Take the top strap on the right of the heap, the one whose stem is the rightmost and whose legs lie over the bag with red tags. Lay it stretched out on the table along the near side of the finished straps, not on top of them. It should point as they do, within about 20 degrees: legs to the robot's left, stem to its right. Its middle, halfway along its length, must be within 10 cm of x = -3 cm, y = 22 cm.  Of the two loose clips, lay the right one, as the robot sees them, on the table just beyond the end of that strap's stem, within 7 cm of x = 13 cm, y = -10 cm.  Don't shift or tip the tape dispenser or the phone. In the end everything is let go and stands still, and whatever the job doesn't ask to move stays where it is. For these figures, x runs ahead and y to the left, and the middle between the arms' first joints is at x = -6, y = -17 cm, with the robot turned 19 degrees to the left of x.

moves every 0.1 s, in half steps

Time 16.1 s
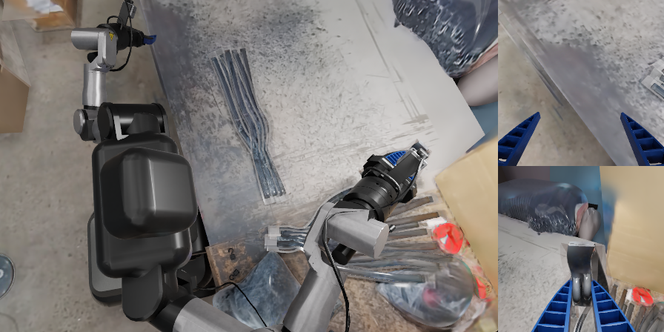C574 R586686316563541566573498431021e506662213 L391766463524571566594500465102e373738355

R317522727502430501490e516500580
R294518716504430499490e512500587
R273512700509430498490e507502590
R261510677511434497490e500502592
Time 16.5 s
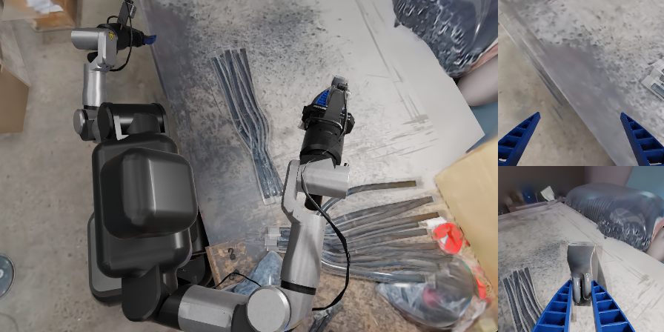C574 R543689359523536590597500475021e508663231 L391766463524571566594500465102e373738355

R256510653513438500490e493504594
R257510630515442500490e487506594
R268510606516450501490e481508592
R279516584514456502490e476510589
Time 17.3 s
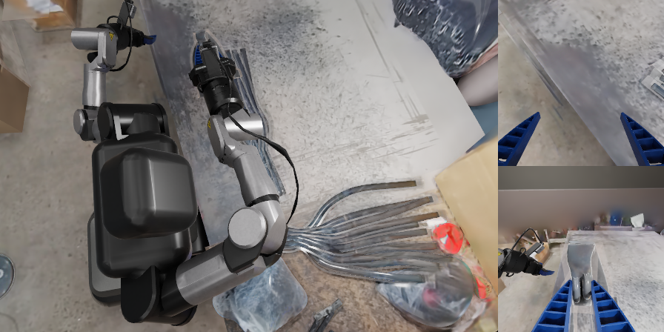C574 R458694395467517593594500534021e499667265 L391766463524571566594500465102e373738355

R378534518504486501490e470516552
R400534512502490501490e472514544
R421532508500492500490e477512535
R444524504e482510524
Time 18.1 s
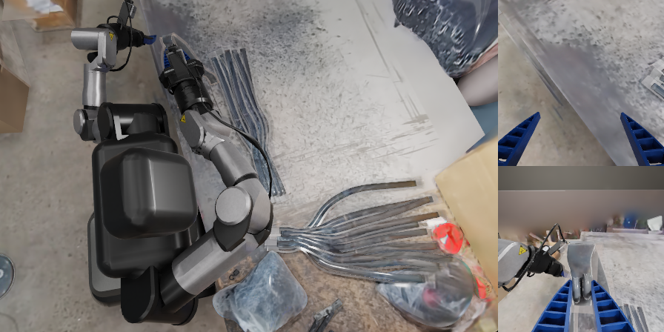C574 R437702398461516591592500540021e493670274 L391766463524571566594500465102e373738355

hold
hold
hold
R499500498500498500490e503502497
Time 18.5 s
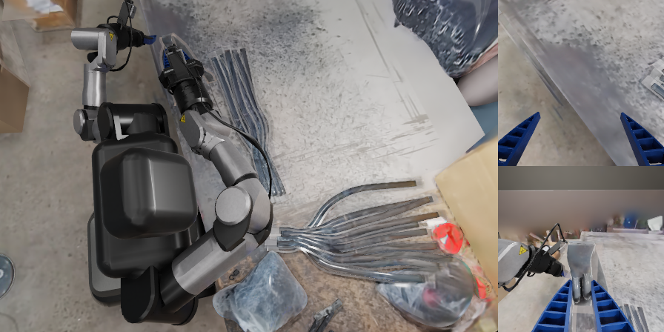C574 R437702397460516590592500540021e493670274 L391766463524571566594500465102e373738355

R501506490498496499490e509506492
R504512478496492501490e519512485
R505518468494488500490e528520477
R509528457494488498490e534526470
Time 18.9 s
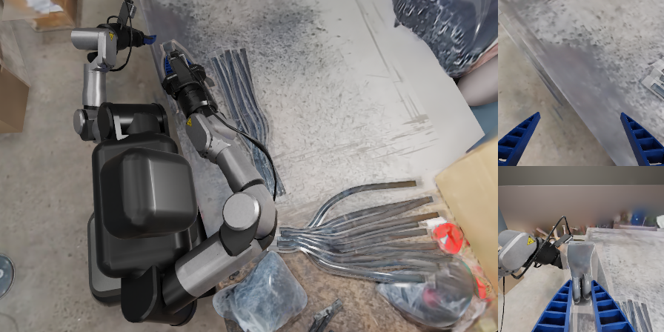C574 R437705393455519587589500546021e497673271 L391766463524571566594500465102e373738355

R514538446492486498490e538532463
R518552434489484497490e540540456
R526560428487484496490e543548448
R532576420484484491490e542560442
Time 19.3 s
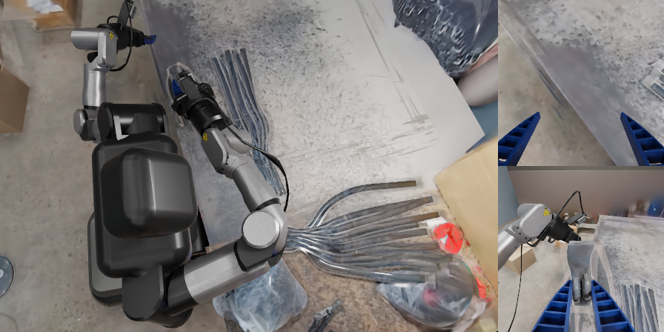C574 R441717379446529579582500557021e505681261 L391766463524571566594500465102e373738355

R541590410482488490490e539564432
R548602402481490488490e535566425
R555616393477492485490e528570421
R563626387474496482490e519574416
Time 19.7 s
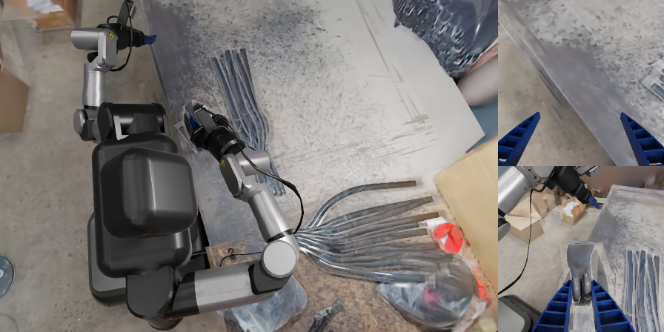C574 R452740358445547569578499563021e511695246 L391766463524571566594500465102e373738355

R569636381470498481490e511574414
R571640375466502480490e501574413
R575642368465506477490e491570410
R573640359463510476490e484566407
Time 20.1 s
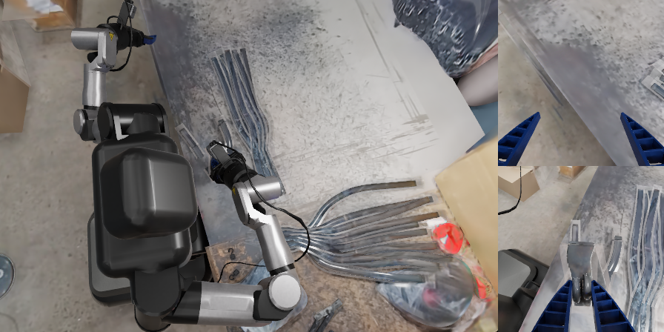C574 R468769331457572555579500562021e511709229 L391766463524571566594500465102e373738355

R573634353463512478490e477560410
R567622347461514478490e470554412
R563610346461516478490e466546419
R553594349463516478490e462540424
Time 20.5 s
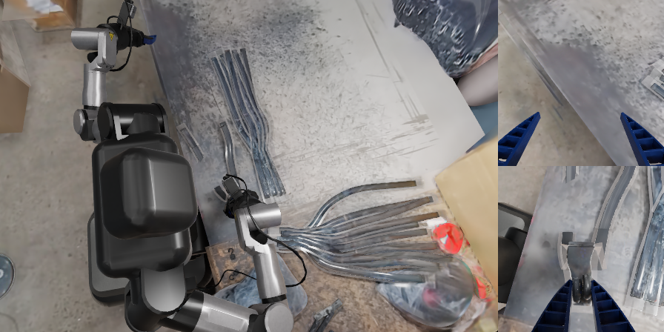C574 R483794300477591535585501553021e505719212 L391766463524571566594500465102e373738355

R549582350465516479490e460534430
R540564360466516481490e461526436
R531550374469516485490e464520447
R522536390475512486490e468514455
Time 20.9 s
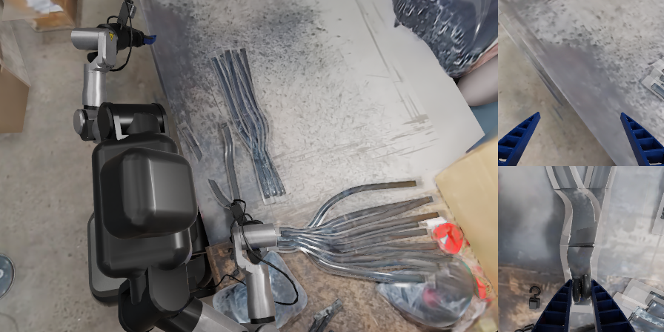C574 R492806273493599514590500544021e498724201 L391766463524571566594500465102e373738355

R517524409478510489490e474510463
R511516434484508491490e480506475
R506508464491506495490e488504486
R501504484e494502492
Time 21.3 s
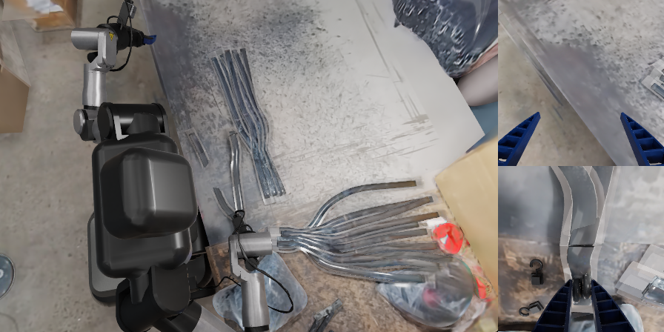C574 R494809261498600505592500540021e495725196 L391766463524571566594500465102e373738355

R502502494
hold
hold
hold
hold
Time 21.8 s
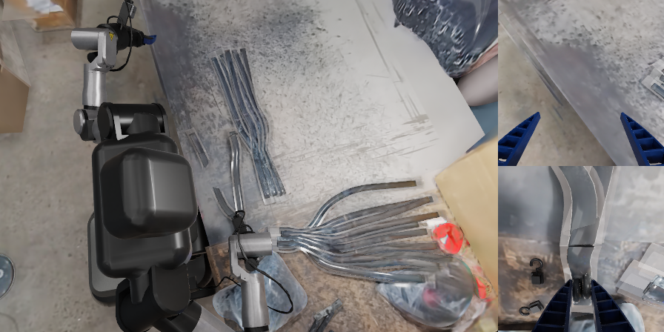C574 R494809261498600505592500539021e495726197 L391766463524571566594500465102e373738355

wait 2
R497502510e502502507
R492506541503500503490e512510531
R480512582508500507490e522518561
R470516614510500507490e529520592
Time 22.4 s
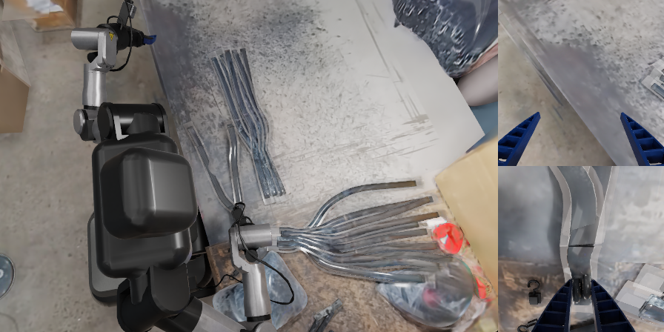C574 R492811272495600508593501538021e497728205 L391766463524571566594500465102e373738355

R458516634508496507490e529518619
R448514641505494506490e526510637
R440512639503492503490e517500647
R439510628502490499490e505492645
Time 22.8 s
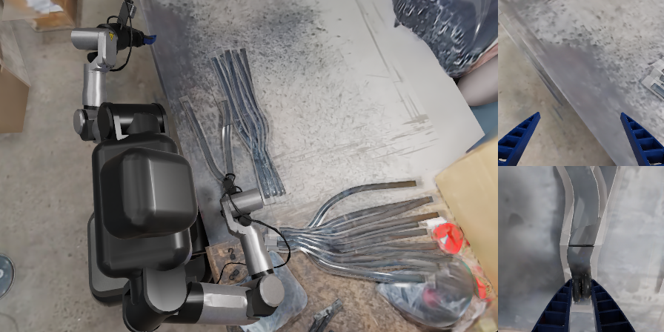C574 R481814300492599512592503540021e501729231 L391766463524571566594500465102e373738355

R441508608499490496490e492486633
R448506585498492493490e485482614
R459506561498494493490e483484585
R475504534499494496490e487488550
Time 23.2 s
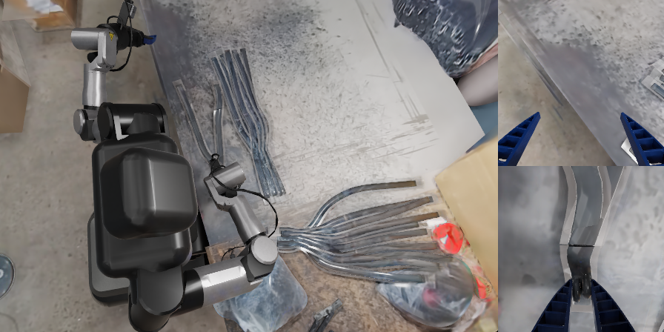C574 R471815316494599511590500544021e499727251 L391766463524571566594500465102e373738355

R490502512e496494520
hold
hold
hold
hold
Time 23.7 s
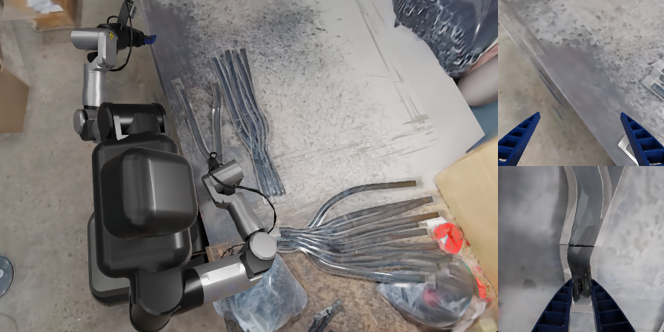C574 R470815317495599511589499545021e499726253 L391766463524571566594500465102e373738355

R500502500498500499528
R500502500498500499528
R500500500500500500523
R500500500500500500505
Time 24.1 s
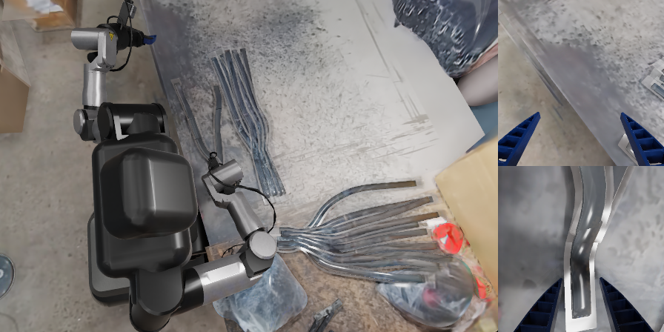C574 R470815317495599511589500545047e499726254 L391766463524571566594500465102e373738355

hold
hold
hold
R500488500
R500478500
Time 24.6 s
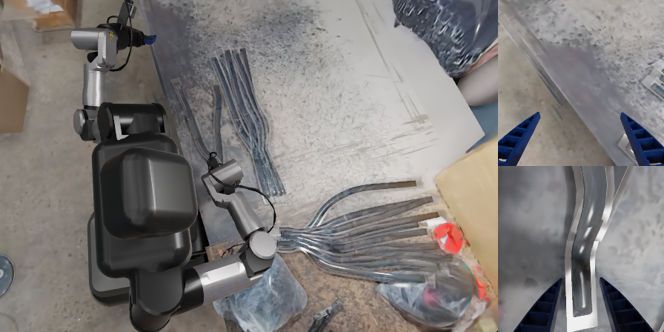C574 R470814317495599510589500545047e499725254 L391766463524571566594500465102e373738355

R501470502
R501468502e522456511
R501468502e523448515
R508480500
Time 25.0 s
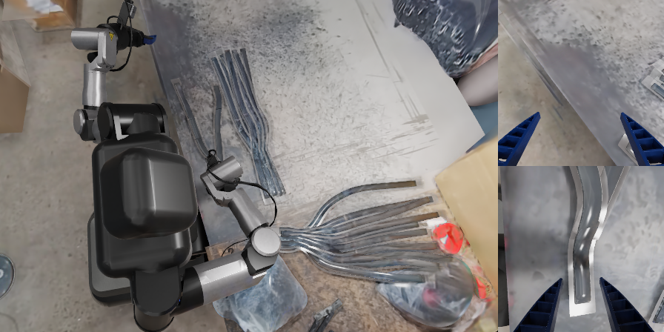C574 R470808317495599511590500544047e502719255 L391766463524571566594500465102e373738355

R504492499
hold
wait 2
R509502490501498498500e504498493
R530510463498492493500e514494473
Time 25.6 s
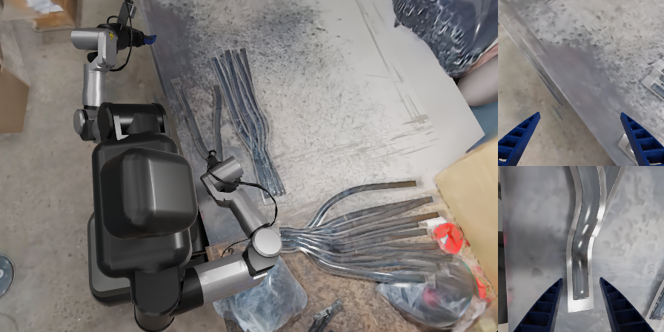C574 R472808315496599511589499546047e503717253 L391766463524571566594500465102e373738355

R556520423494486486500e526490447
R573524382491480483500e534482420
R571522346488474484500e535474396
R559516323486472485500e529468381
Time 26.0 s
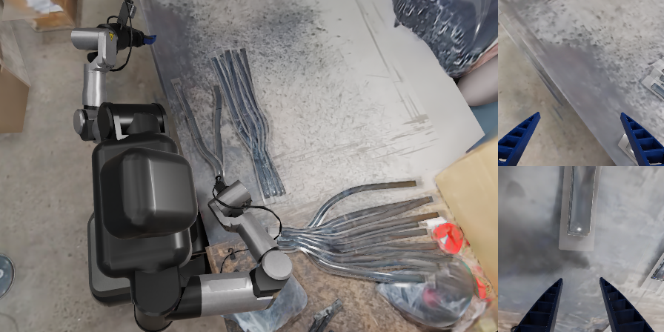C574 R486812290507600505580491560047e509713237 L391766463524571566594500465102e373738355

R537506313484474489500e519462374
R512494314485476495500e507458373
R485484326487478502500e495456375
R467476350490484505500e485456389
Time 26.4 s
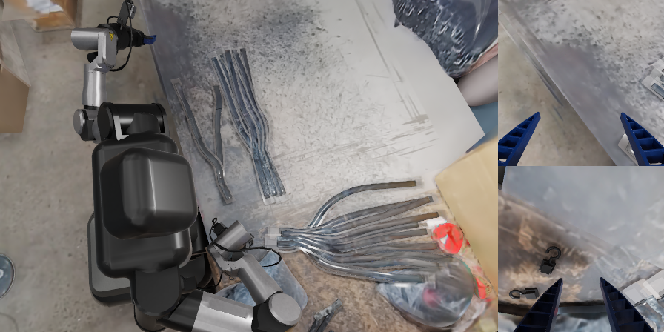C574 R489810254511599497568495573047e510705213 L391766463524571566594500465102e373738355

R458474381491488508500e479462408
R459476415496492507500e479470431
R473484452499496504500e485482458
R485494481e494494484
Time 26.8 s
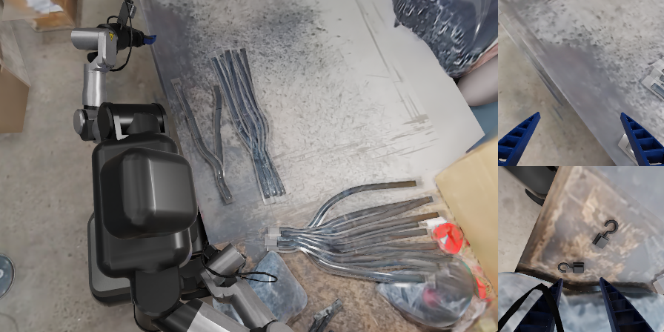C574 R482806239507600495564499577047e507700200 L391766463524571566594500465102e373738355

hold
hold
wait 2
R495510494500502500506
R493520489500504500506
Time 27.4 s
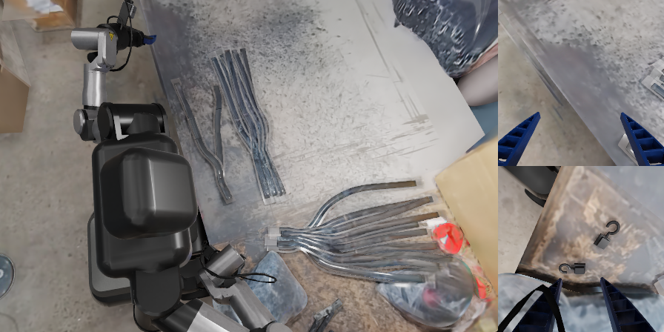C574 R482808239508600495564499576051e506701199 L391766463524571566594500465102e373738355

R489526486
R491528489499504502505e474542467
R493528489499506502500e468546461
R495520494500508500500
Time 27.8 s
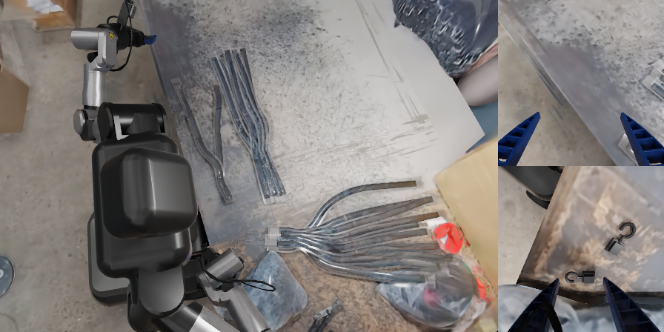C574 R480813237507600494567500575056e502707194 L391766463524571566594500465102e373738355

R497516497
R500516500
R500518500e475528478
R500518500e471532472
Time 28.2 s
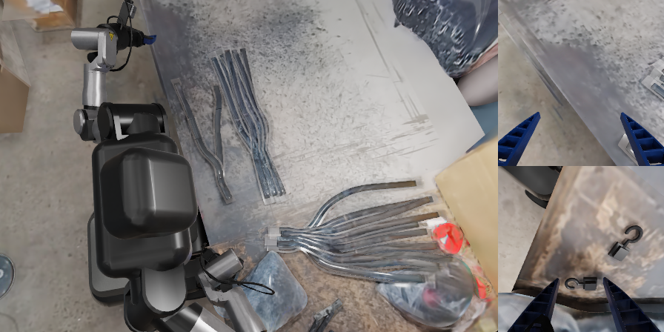C574 R480816237507600494566500575056e500711192 L391766463524571566594500465102e373738355

R499512498500502500476
R501504498500500500476
R502500499500500500486
R504500501500502500493
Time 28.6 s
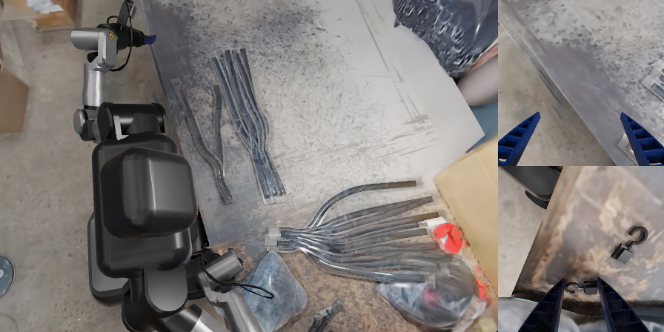C574 R479817236507600494567500574041e498713191 L391766463524571566594500465102e373738355

R504500501500502500493
R504500501500500500493
R502490501
R502478501
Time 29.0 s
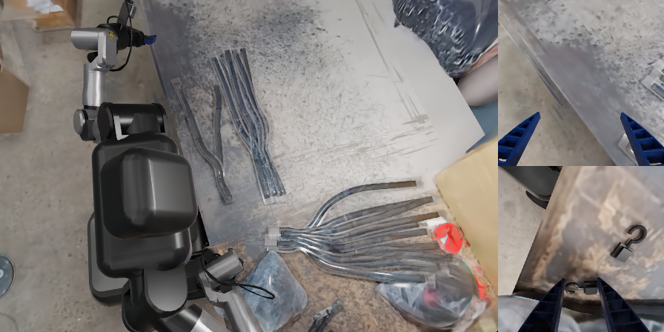C574 R480816236506600494567500574041e498713190 L391766463524571566594500465102e373738355

R501470502
R501470502e494490486
R501470502e492490485
R498472499
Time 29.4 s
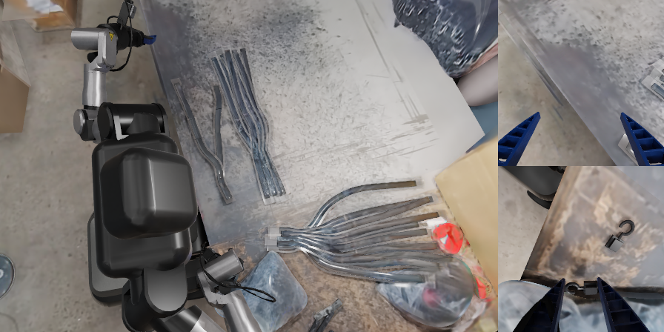C574 R480810236507600494567500574041e498710189 L391766463524571566594500465102e373738355

R500484500
R502494501
hold
hold
R504502507e505502506
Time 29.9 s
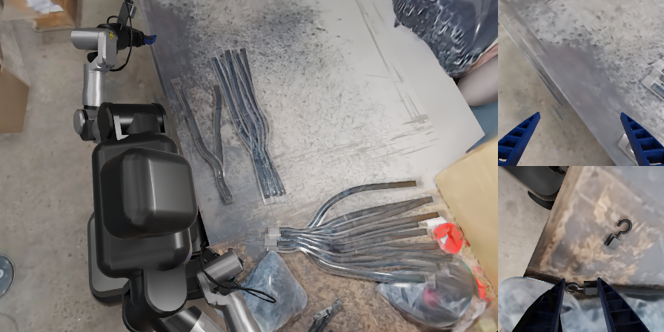C574 R480809236506600494567500574041e498710189 L391766463524571566594500465102e373738355

R513510525500504500490e515510525
R526518552501508498490e530518555
R537522580501512496490e540522583
R539522606503514497490e543522607
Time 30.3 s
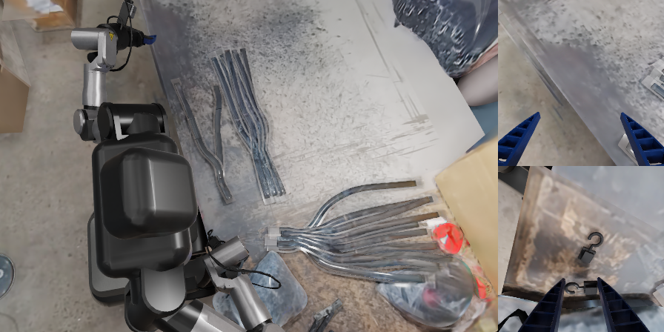C574 R484812248506600493572500569041e504713202 L391766463524571566594500465102e373738355

R536516625502514499490e541516627
R525506639501516498490e533510641
R515498646501518496490e519502647
R498490641503516497490e506494642
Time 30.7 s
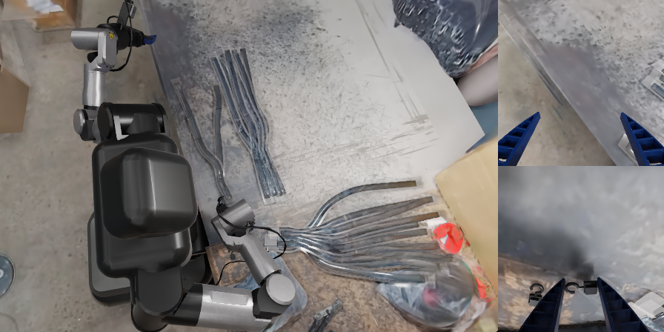C574 R487814275506600493581500559041e509715229 L391766463524571566594500465102e373738355

R484484629502516499490e493488629
R476484608500514500490e486488611
R476486580500510500490e484490583
R483490549e487492550
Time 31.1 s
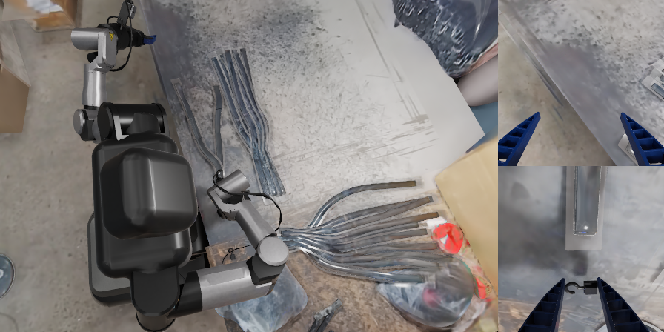C574 R482811294504600492586500552041e507713248 L391766463524571566594500465102e373738355

R494496521e494496519
R500500506
hold
hold
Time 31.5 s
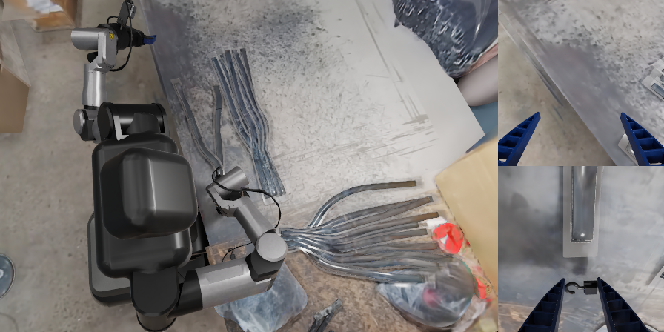C574 R482811295505600492586500551041e506713251 L391766463524571566594500465102e373738355

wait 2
R498510499
R498520499
R499522498
R501522498e498490514
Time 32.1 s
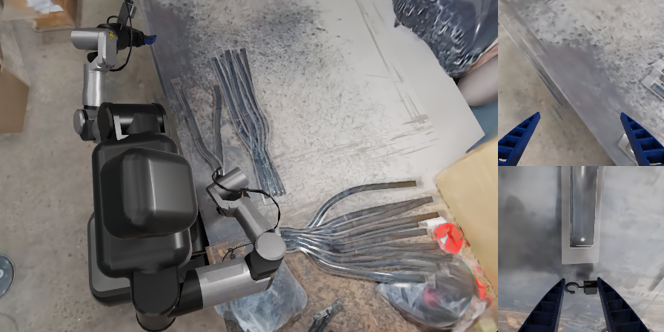C574 R481814296504600493586500551041e506714251 L391766463524571566594500465102e373738355

R501522498e498490514
R506512495
R503510497
R501514498
